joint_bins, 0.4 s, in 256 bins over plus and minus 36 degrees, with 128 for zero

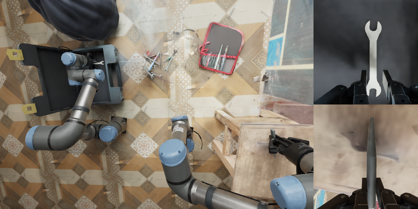R joints 21 -96 60 -54 -90 91, 257 -580 556, 0 0 -100, -33 95 0, 14. L joints 97 -72 115 -132 -90 -95, 496 474 43, 0 0 -100, 98 19 0, 25. Camera 470 -143 1175, -21 9 -97, 10 -99 -12

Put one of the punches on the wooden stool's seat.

114 128 131 126 128 140 0 128 128 128 128 128 128 73
